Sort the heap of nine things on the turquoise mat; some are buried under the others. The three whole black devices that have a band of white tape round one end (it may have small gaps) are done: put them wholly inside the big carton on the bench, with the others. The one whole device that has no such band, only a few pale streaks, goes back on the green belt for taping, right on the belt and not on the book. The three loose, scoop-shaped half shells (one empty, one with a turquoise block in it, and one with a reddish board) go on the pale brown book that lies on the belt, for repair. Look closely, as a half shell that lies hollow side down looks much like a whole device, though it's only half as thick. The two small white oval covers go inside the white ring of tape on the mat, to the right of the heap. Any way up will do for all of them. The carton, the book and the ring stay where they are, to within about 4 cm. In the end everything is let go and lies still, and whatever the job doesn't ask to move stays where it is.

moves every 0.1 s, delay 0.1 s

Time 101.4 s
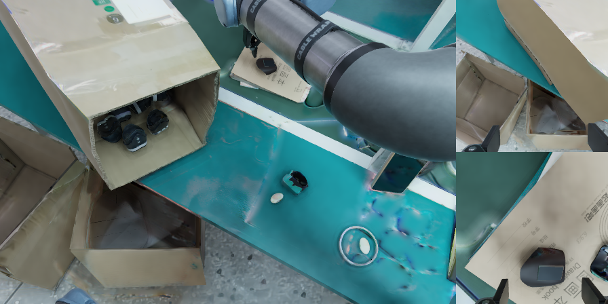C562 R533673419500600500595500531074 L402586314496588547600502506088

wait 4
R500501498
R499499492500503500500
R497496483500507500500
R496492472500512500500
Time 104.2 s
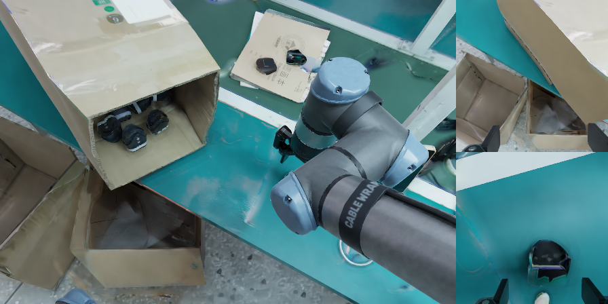C562 R545675330500600500571500430074 L402586314496588547600502506088

R501501497
hold
hold
hold
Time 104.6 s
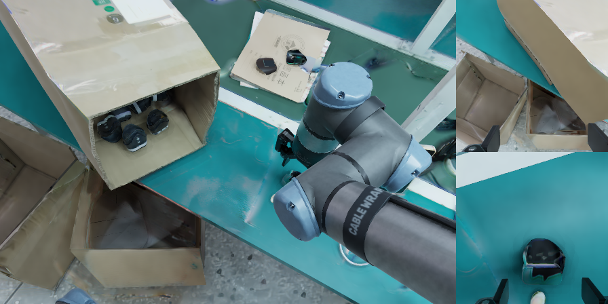C562 R546675329500600500570500429074 L402586314496588547600502506088

hold
R500505500500500500496
R501511500
R501516500
R502520500
R502522501
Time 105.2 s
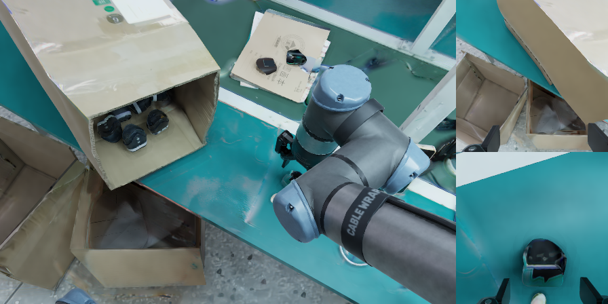C562 R546678329500600500570500429070 L402586314496588547600502506088

R502523501
R502522501
R502520500
R502518500
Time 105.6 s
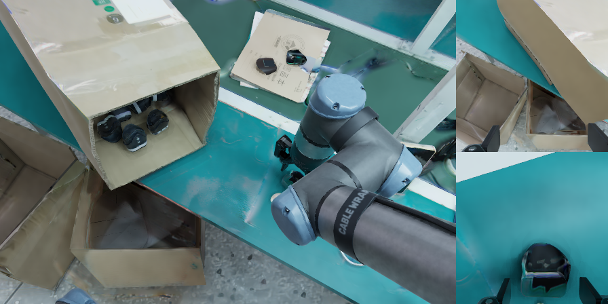C562 R546683329500600500570500429070 L402586314496588547600502506088

R502516500
R501514500
R501512500
R501509500500501500460
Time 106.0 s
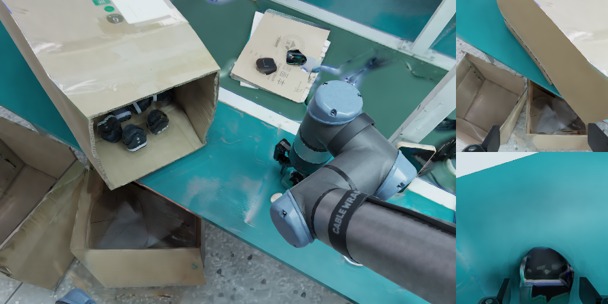C562 R546686329500600500570500429070 L402586314496588547600502506088

R501506500500501500460
R501504500500501500460
R501503500
R501502500500500500460
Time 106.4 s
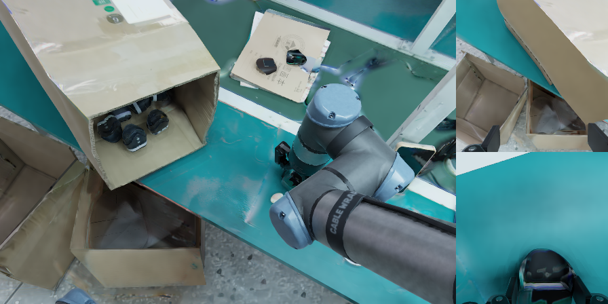C562 R546687329500600500570500428054 L402586314496588547600502506088

R501502500500500500460
R501501500500500500460
R501501500500500500460
R501489499
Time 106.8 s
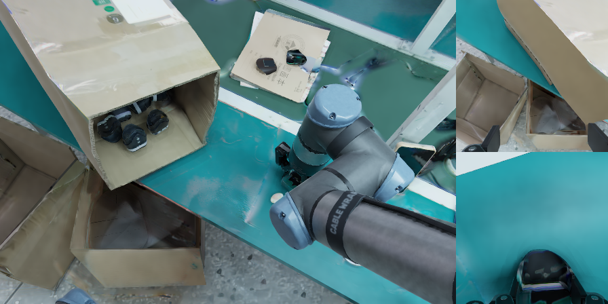C562 R546687329499600501570501428051 L402586314496588547600502506088

R501477499
R501465499
R500456501
R500464501
R500474500
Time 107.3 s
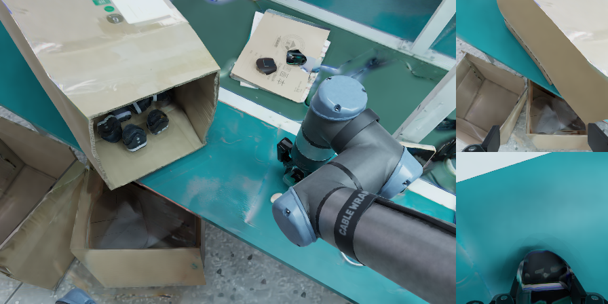C562 R546681329500600500570501428051 L402586314496588547600502506088

R500485500
R500492500
R500496501
R500498501
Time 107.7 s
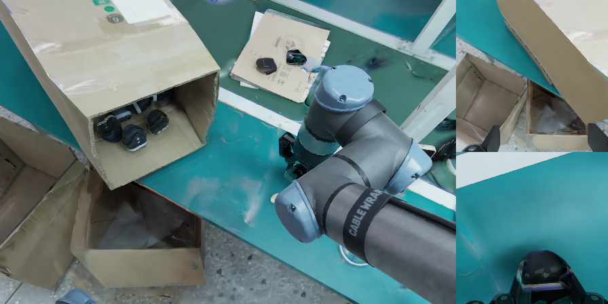C562 R546676329500600500570501428051 L402586314496588547600502506088

hold
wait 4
R500500502500499499490
R498498509500497499490
R495496520500493499490
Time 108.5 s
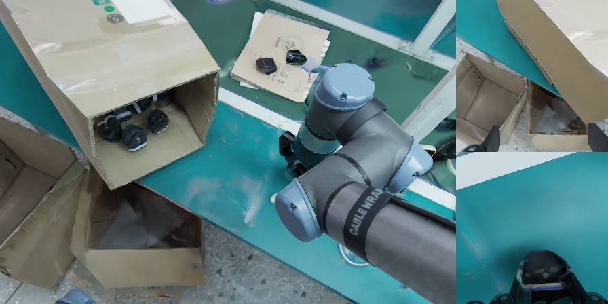C562 R546676329500600501570501428051 L402586314496588547600502506088

R492495534499488500490
R489493548499483500490
R487493562499478500490
R487494573500474500490
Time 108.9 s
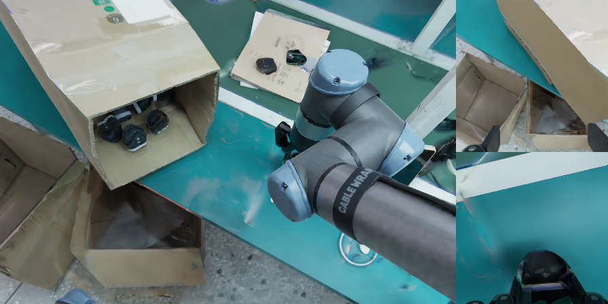C562 R545674337500600500576500435051 L402586314496588547600502506088

R489496584500471500490
R491498591500469500490
R495502597500467500490
R499506600500466500490
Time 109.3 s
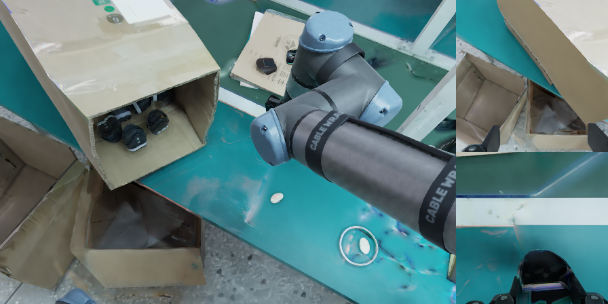C562 R542673356500600500589500454051 L402586314496588547600502506088

R504510600500465500490
R509514598499466500490
R513517593499467500490
R516519585499469500490
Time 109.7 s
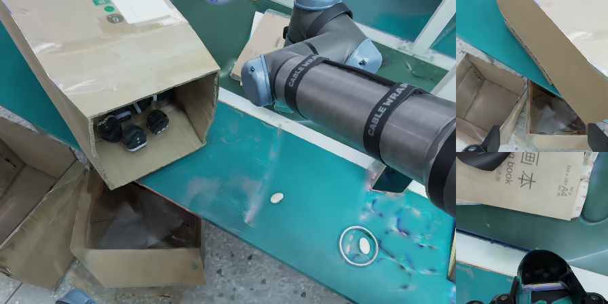C562 R543674380500600500598500481051 L402586314496588547600502506088

R517520576500472500490
R517519564500476500490
R515517552500481500490
R512514537500486499490
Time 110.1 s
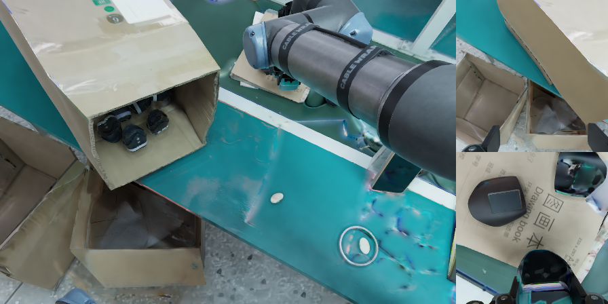C562 R548678401500600500600500507051 L402586314496588547600502506088

R508510523500491499490
R505507513500495499490
R503504506
R501503503
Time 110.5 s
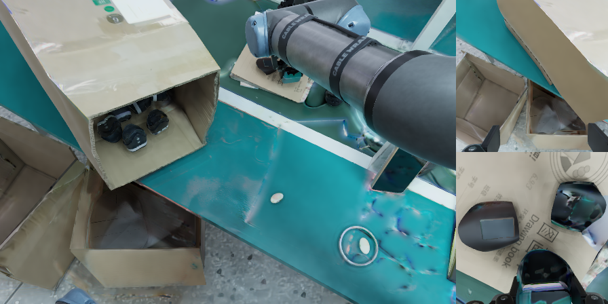C562 R550680406500600501599500514051 L402586314496588547600502506088

R501503501
R500502500
R500502500
hold
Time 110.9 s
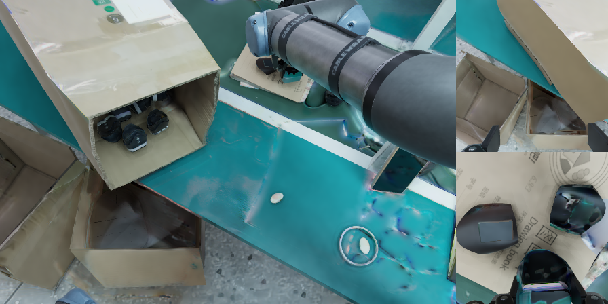C562 R550681407500600501599500515051 L402586314496588547600502506088

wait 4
R500503500
R500506500
R500508500
R500511500
R500511499
